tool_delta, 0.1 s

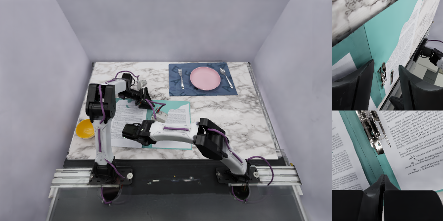R -78 805 317, 11 78 61, 88 20 -42, 0. L -87 817 495, 84 55 -2, 54 -84 -4, 39. Camera 852, 0 87 49, 100 0 0

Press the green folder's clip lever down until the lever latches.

R480513529496500496500 L492493507497497496501
